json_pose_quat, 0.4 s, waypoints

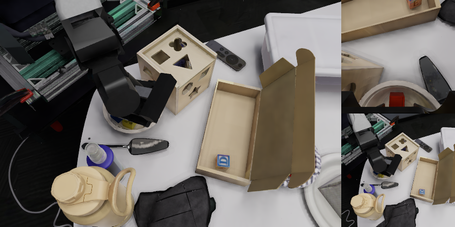R 325 -69 55, 38 28 -88, 28 -94 -18, 49. Camera 563 -229 582, -30 34 -89, 75 67 0
{"arm": {"position": [0.325, -0.069, 0.055], "rotation": [0.121, -0.962, -0.120, -0.215], "gripper": 0.049}}

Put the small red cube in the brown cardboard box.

{"arm": {"position": [0.320, -0.062, 0.033], "rotation": [0.129, -0.964, -0.117, -0.202]}}
